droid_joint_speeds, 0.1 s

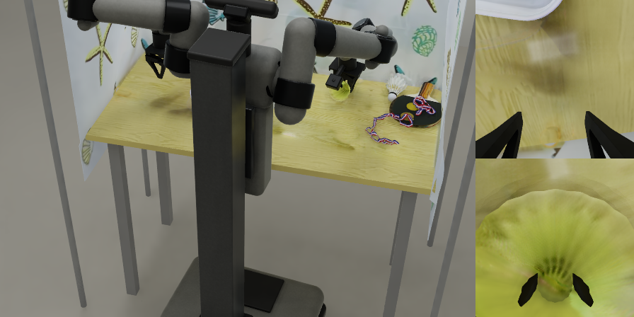R joints -62 32 -64 -67 -51 -44 -53, 570 -170 14, 17 -4 -99, 21 98 -1, 27. L joints -80 108 -90 -132 -5 9 -65, 286 337 130, 1 -1 -100, -100 9 -1, 56. Torso joints 509. Base. Camera -1503 -576 1332, 74 28 -61, 35 -94 0

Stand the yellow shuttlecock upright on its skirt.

[-0.09, 0.13, -0.07, -0.17, 0.32, 0.19, -0.22, 0.97, 0.00, 0.00, 0.00, 0.00, 0.00, 0.00, 0.00, 0.37, 0.000, 0.000, 0.000, 0.00]
